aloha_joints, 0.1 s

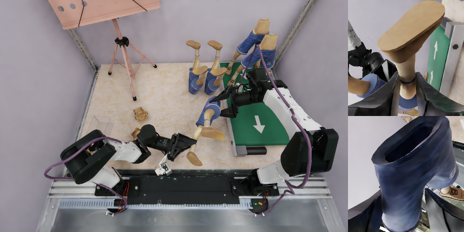R joints 5 87 72 -55 -58 57, 277 -124 239, 11 87 -48, -61 -32 -72, 59. L joints -47 88 20 69 61 90, 142 -33 177, -31 -95 0, 0 -1 -100, 20. Camera -117 19 860, 50 3 -87, 0 -100 -4
[-0.816, 1.543, 0.344, 1.201, 1.066, 1.576, 0.22, 0.084, 1.523, 1.261, -0.965, -1.021, 0.990, 0.63]

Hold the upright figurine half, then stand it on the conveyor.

[-0.816, 1.543, 0.344, 1.201, 1.066, 1.576, 0.00, 0.084, 1.523, 1.261, -0.965, -1.021, 0.990, 0.19]
